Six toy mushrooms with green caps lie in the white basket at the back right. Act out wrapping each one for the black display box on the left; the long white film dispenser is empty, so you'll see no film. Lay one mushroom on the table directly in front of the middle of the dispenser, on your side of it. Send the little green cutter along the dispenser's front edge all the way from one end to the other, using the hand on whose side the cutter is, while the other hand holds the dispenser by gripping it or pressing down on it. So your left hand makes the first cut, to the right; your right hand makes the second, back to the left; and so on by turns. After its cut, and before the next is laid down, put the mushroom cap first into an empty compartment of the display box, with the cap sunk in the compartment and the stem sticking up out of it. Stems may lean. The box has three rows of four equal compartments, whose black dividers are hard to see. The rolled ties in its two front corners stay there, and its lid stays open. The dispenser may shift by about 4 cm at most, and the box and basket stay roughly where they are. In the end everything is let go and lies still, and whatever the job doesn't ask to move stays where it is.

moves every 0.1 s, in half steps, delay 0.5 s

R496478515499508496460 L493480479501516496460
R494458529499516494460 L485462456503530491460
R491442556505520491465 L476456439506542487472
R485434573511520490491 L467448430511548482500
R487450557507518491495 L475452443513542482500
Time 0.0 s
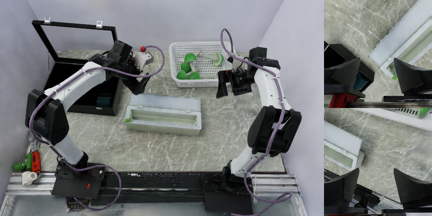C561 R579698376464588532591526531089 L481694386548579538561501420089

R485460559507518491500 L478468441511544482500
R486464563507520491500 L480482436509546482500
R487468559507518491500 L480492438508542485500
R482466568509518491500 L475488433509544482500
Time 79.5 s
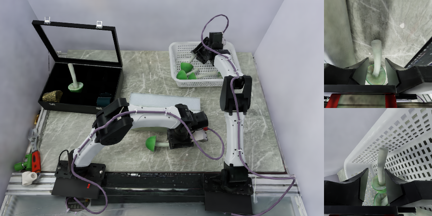C561 R552718455477560577568566468041 L518730332502600501510501400043

R493542505 L502496500
R494528501 L502496500
R498506502 L502496500
R503488504 L502496500
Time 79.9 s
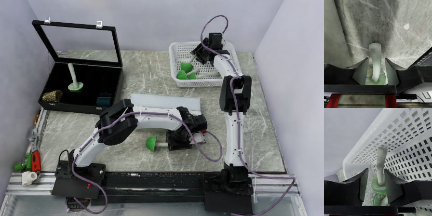C561 R552719455477560576568566468041 L517734331498600500510500400043

R505486503 L502496500
R503488504 L502496500
R502490502 L502496500
R502490502 L502496500
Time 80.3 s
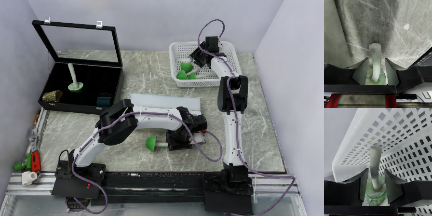C561 R551726455478563575569564466041 L517734331498600500510500400044

R502490500 L502496500
R502492500 L502496502
R502492500 L502496502
R500492500 L502496502
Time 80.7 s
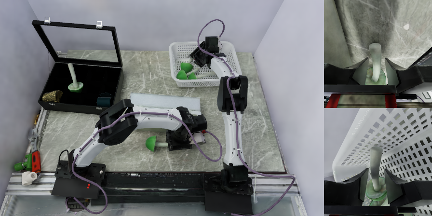C561 R551726455479562575569564466041 L517734331498600500510500400044

R500492500502498500465 L504496501502500498463
R500492500502498500465 L504496501502500498463
R500492500502498500476 L502496502502500498474
R498492498500498500495 L502496500500500500495
R498494498 L502496500500500500495
R498494498 L502496500500500500495
R501482494498500500490 L491470497498500502490
R500470488494500499490 L481442495499500508490
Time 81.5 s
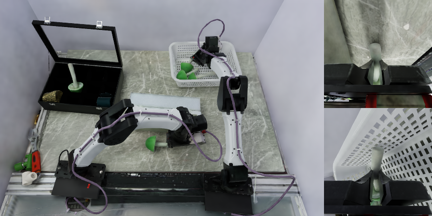C561 R551726455479562575568565466011 L517734331498600500510500400012

R502464486492500499490 L472426492498500511490
R502442486494500499490 L472402502503498506490
R502426488 L472388513506494499490
R500414488 L467378536513486492490
R500406490 L464374556520480483490
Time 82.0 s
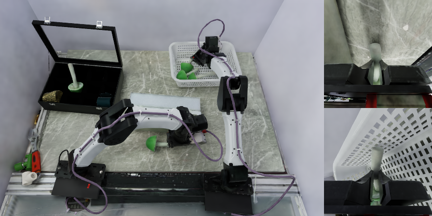C561 R551726455479562575568564466011 L517733331498600500510500400012

R500406488500500502490 L448388581525472480490
R497410482500500502490 L437400601529466477490
R494424473499502504490 L427430601527466480490
R491432469501502506490 L428456592524470484490
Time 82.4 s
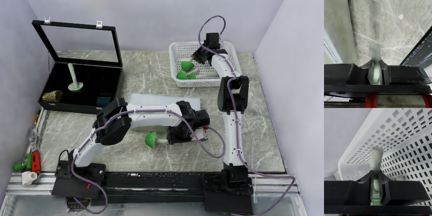C561 R551720454479564574569563464011 L517722332499600501510501400012

R491438469501502506490 L440474582522474484490
R487450457499504508490 L446478579522478484490
R482466452497504509490 L444478580522478482490
R477480445494502511490 L440474582523478482490
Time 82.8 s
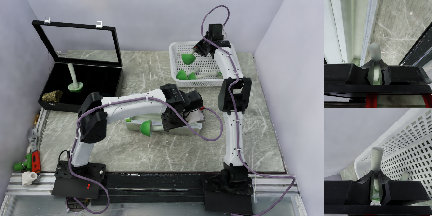C561 R551707455479562576568565466011 L511704342511599512522510403012

R478486465497502509490 L457478563520486485490
R476484465500502510490 L457480563520486487490
R477484457500502510490 L455484562520488487490
R475486443496502511490 L439484572520484487490
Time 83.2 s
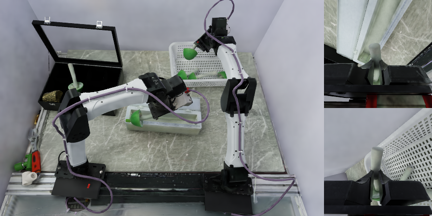C561 R551695451478559578567567467011 L501699352515596523536516408012

R479484457497502509490 L449484561519486489490
R477476459502502510490 L451480560518488487490
R476484453500502510490 L451482558520488487490
R476496439496504511490 L435486565520486485490
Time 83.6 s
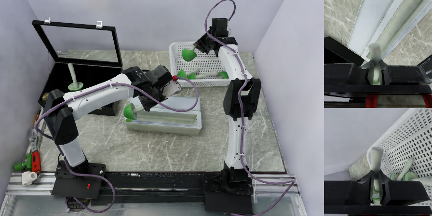C561 R548692444477560577564568466011 L494695361520593531546520413012

R479498455495502509490 L448488555516488487490
R477494457500502510490 L450484553518490485490
R479496455500504510490 L451482550518492485490
R478506441496504511490 L438486554518490483490
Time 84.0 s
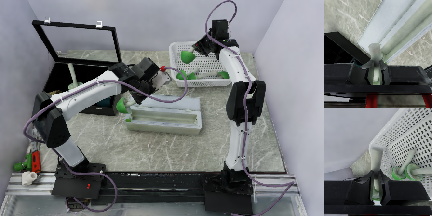C561 R546688437476559577562570465011 L485693368521590539554523419012

R474504437496504511490 L423480561522484482490
R472500440498504512490 L427478560523486480490
R475506441500504512490 L430478556523488480490
R476516441498506512490 L432476555523488480490
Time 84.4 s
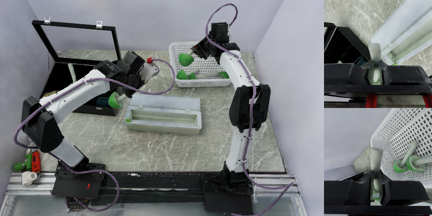C561 R543685430474559577559572465011 L476691375522586547562525426012

R479522443498506511490 L430476556525488482490
R479524443496506511490 L430478554525488482490
R479526443496506511490 L425478552527488481490
R481528442496506511490 L425476552527486480490
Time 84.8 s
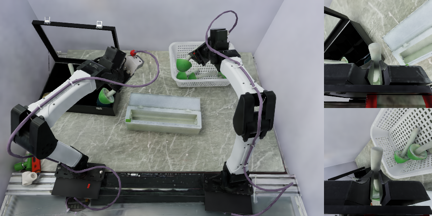C561 R540683420472558576556575464011 L462689382522581555571525435012

R481532442496508511490 L423474551529486481490
R486528462497506509490 L452478540524494486490
R486530462497506509490 L451478538524494486490
R485530458497508509490 L445476539526492484490
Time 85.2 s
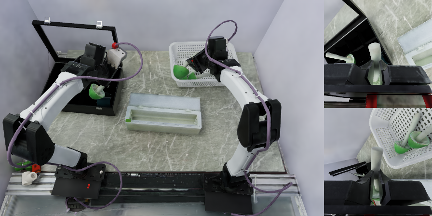C561 R536684410469557576552577463011 L450686388521574563580524445012

R483538444493508509490 L423476540528486483490
R485532456493506507490 L443478533524488486490
R484528460495508509490 L446474533526490486490
R485534458495508509490 L444474533528488483490
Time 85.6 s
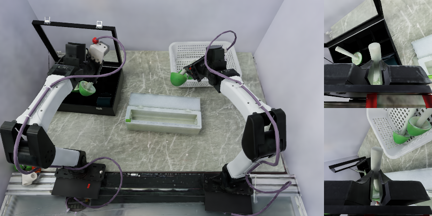C561 R533685401468556576548579462011 L438684393519567571587522456012

R481544444493508509490 L426474534529484481490
R476544437491508509490 L413472536531478481490
R474538439494510511490 L417470535533478481490
R477538445494510511490 L426470534534482483490
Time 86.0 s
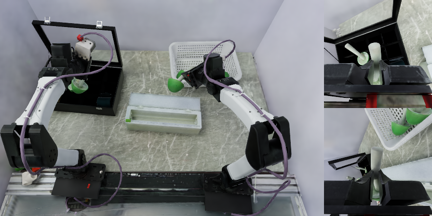C561 R531686394466555576544581461011 L427683396516561577592520465012

R479542445493512509490 L422474535534480483490
R481546442493512509490 L419474537533478481490
R482544448493512507490 L425478538532480483490
R485546444493512507490 L420486543532480483490
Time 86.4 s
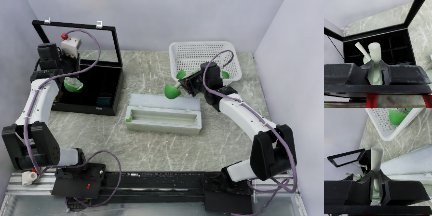C561 R527689385465555576541582460011 L415682399511553584596516477012

R489546445493512507490 L418492545532480483490
R492548447493512507490 L422492543530480483490
R495548442491512507490 L418498543530480485490
R495548442493514507490 L418500545532480485490
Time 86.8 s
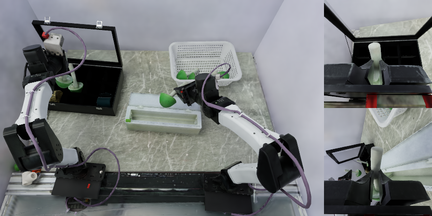C561 R522691375463554576536584459011 L403678402503542591599510492012

R497548446493514505490 L424504542528482487490
R498552438493514505490 L429526540525484490490
R500554435493516505490 L437538534523486494490
R506552450492516503490 L451530526520490499490
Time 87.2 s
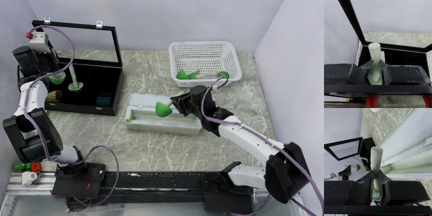C561 R518693366461553576531585457011 L391678407495533594600502505012

R506552448492516503490 L464546514514492500490
R506552448492516503490 L473554506511494502490
R509554454492514501490 L478544503511496504490
R502556447494510503490 L480562501506496501490
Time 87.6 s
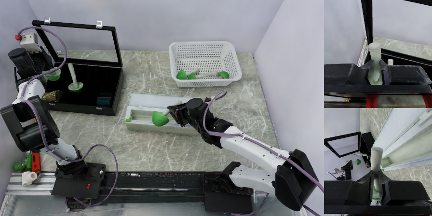C561 R515696355459551576526586456011 L382682412488526596599494514012

R504558451496512503490 L482568499504496501490
R498570452497508505490 L484570499504496501490
R493570457499504506490 L485572496
R501556484499508506490 L485544496507496503490
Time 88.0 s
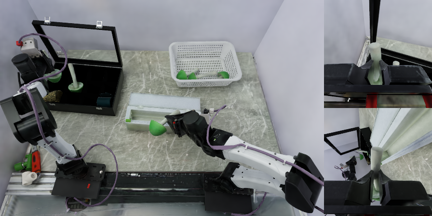C561 R512698345457549576521587456011 L379690415486524596598491516012

R510556496500510498490 L484522499509496505490
R512558500497508492490 L487516496507498503490
R516568499496506488490 L489520496507498503490
R520572497496506485490 L489524494
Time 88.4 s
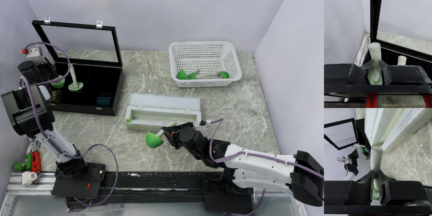C561 R509702335453548574518588455011 L378702415486527595598490517012

R522568497496504485490 L489524494
R519560495496504486490 L491522493
R519558495496504486490 L491522493
R521560495496504485490 L493522493
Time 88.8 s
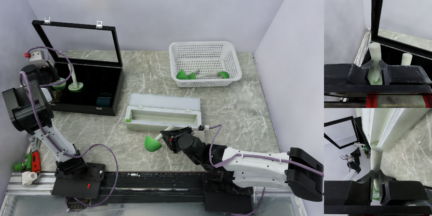C561 R508706334452546575514588455011 L378706415486526596598491517012

R521560495496504485490 L493524493500498500490
R523558494496504485490 L493524493
R522552497498504486490 L493522491
R522546497498504486490 L493522491
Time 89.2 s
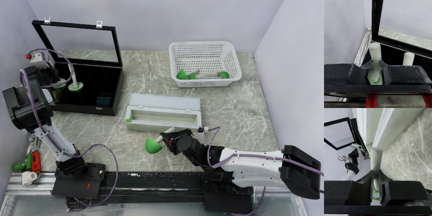C561 R509710333453547574516588454011 L378707415485524596598491517012

R520544497498504488490 L493520491
R520542497498504486490 L493520491
R522544497496504486490 L493520493
R520538499496504488490 L495518493
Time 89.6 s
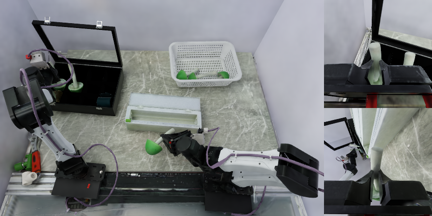C561 R509713333453549574518587454011 L377708415485524596598491517012

R514524500499504492490 L497510494
R508510501
R502502502 L498496500
L498496500
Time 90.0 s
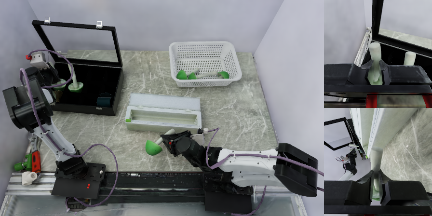C561 R509715333454549574519587454011 L377709415485524596598491518012

L498496500
hold
hold
hold
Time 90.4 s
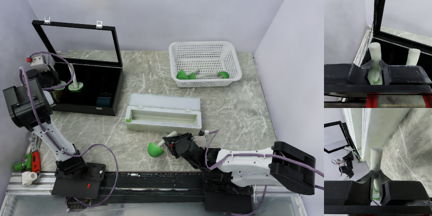C561 R512719332457552574522585453011 L377711414484525596598491518012

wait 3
R500504500 L500496502502500500533
R500508500 L500494502502500500533
R500510500 L500494502502500500529
R500510500 L500496502
R500520500 L501478484
R498530500 L505460465
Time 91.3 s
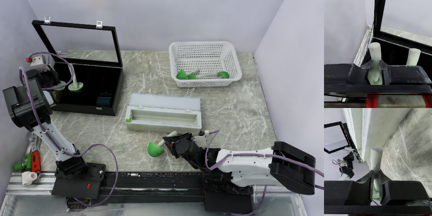C561 R512719332457552574522585453011 L377711414484525596598491518013

R500540500 L506438446
R496534501 L511426440
R490516504502500510490 L514438449
R486502504504500512490 L517464457493504497500
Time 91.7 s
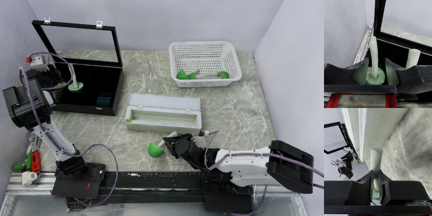C561 R512720332458552574522585452011 L376710414484524596598491518044

R486498504504500512490 L518490461487504494500
R490498504504500510490 L516500463487504492500
R492502503501500506490 L515496465487502496500
R494500503 L515494469489502498500
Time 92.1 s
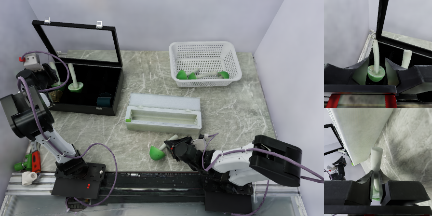C561 R513729332460555573526583451010 L375700408483520596598492519044

R496500501 L514498473491502497500
R496502501 L512500476491502497500
R498504500 L510502476491502497500
R500506500 L513500478491502497500
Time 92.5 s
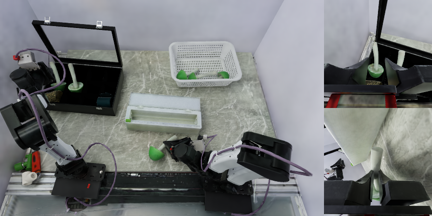C561 R512730332459554574524584452010 L376694404483520597598491519044

R500504500 L513498480494502499500
L512500484494502499500
L508506487494502499500
L508510489492502499500
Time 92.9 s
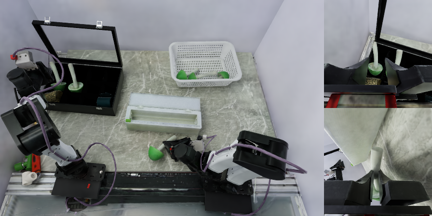C561 R512731332458553574523585452010 L377691401484521596598490519044

L506510489494502499500
L509508491494502501500
L507506491
L507504491
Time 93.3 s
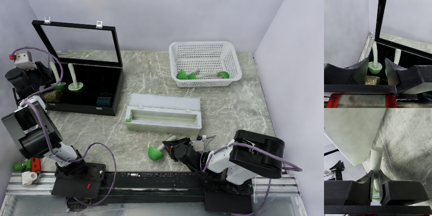C561 R512731332458552574522585452010 L377689400484521596598490519044

L505504493
L503506495
L502506500
L500504500
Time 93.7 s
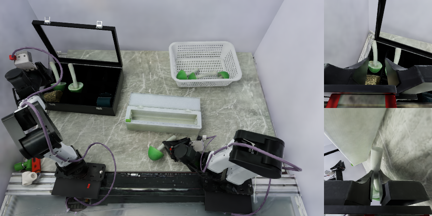C561 R512731332458552574521585452010 L377690399484523596598490518044

hold
hold
hold
R500500498500498500532 L525490494498514502505
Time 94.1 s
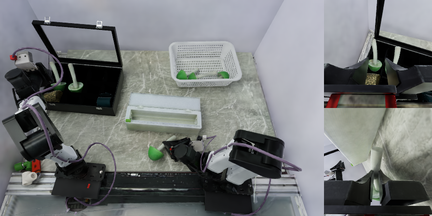C561 R512731332458552574522585452010 L378690398485524596598491518044

R500500498500498500532 L552478486495530505505
R500498500500500500528 L576472480493544509500
L587466476496552511500
R518494487502498488500 L592478477496556513500
R538492472504494473500 L594492477494558513500
R551482462506490463500 L594498477496558513500
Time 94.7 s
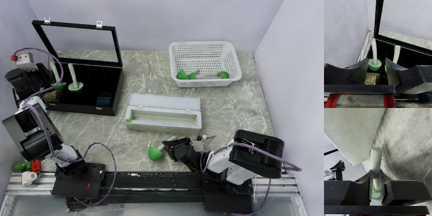C561 R512731332457553574522585452026 L379691398487525596598491516046

R562484456509488454500 L596500477496556513500
R559490460507482452500 L597500474498556512500
R545486465505476457500 L601500474498556512500
R527468478505466467500 L601500470498554512500
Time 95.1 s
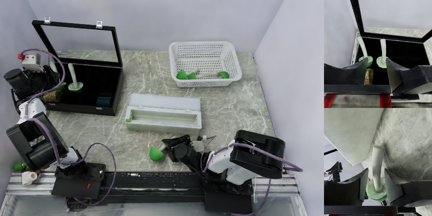C561 R512731331457553573523585452041 L390688393507528596600496494048

R513456480502456473500 L598502468496554511500
R510448496499450480500 L598500466496552511500
R507442509498444486500 L598498466496552511500
R512442522496444488500 L596498465498552511500
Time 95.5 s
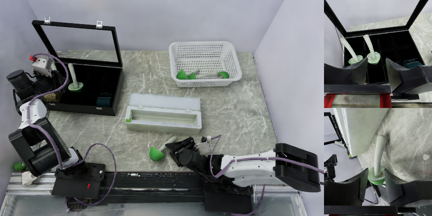C561 R517725324455555571534584457041 L402690389528531591595501470048

R510440527497442492500 L593496463497550509500
R500448510499448496500 L570494471499538506500
R502452514499450496500 L570494469497538505500
R507454519499454496500 L574492466497538507500
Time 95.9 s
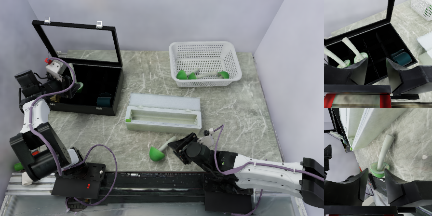C561 R520717324449556565545582464041 L415691385547536581585505448048

R510454525499464496500 L566488471499534504500
R518444538504466497500 L572490466499538504500
R521450533501460496500 L575492462497540505500
R516454526502466498500 L564490470498534502500
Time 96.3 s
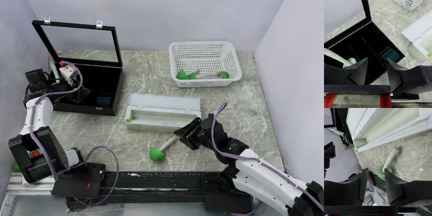C561 R525710333443560557553579469041 L427693381561540569572508431048

R524458535500466498500 L571494464497538505500
R525460528497462496500 L572498458497538505500
R533458541495460497500 L583500450495544507500
R540458548497460494500 L589504445495548507500
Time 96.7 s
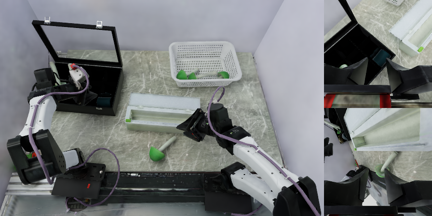C561 R529707339440564547559576473041 L436694377569544558560510421048

R539464540497458496500 L582506444493548509500
R538466536495456497500 L578510443494546511500
R534472535495462497500 L574512444492546511500
R532476535496464499500 L570518442492544513500
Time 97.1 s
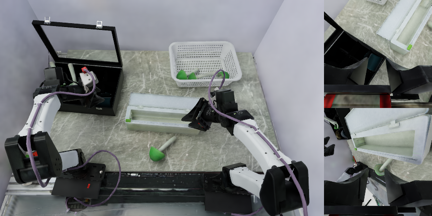C561 R534703347437567539564573477041 L446695372577547544544511411048

R523486529498472500500 L561520450492540511500
R519492527500476502500 L554522457496534511500
R511502519503484504500 L540526473497526507500
R504508515503488506500 L530530485499518506500
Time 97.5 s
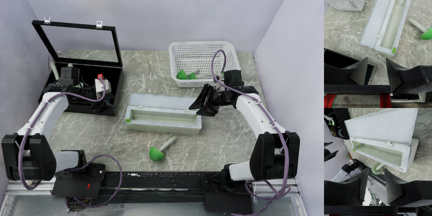C561 R542699358436571528570569485041 L460695363584550523520513403048

R499512508503494506500 L517542495497510505500
R497518507503496508500 L510552496496506503500
R494522503503496508500 L505558495494504503500
R495526497499496508500 L503552495494502503500
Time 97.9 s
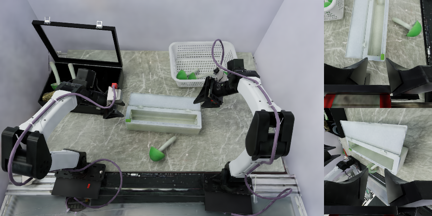C561 R547700365436574520574567492041 L470698356584554505498512401048

R495520497497496509500 L504538499
R495514497499498508500 L504532499
R495512497499498508500 L504530499
R495512495499498506500 L503530495494502503500
